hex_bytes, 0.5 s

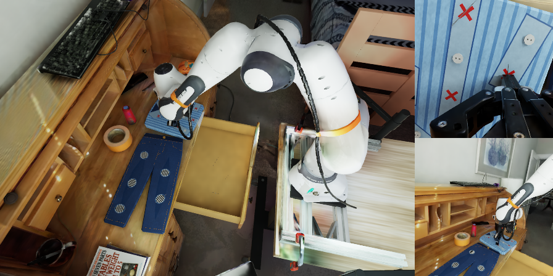R -154 942 669, 1 100 -1, -15 -1 -99, 3. Camera 1109, 0 85 53, 100 0 0

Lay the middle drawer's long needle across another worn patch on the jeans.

93C8606C37D27DC6B3D51
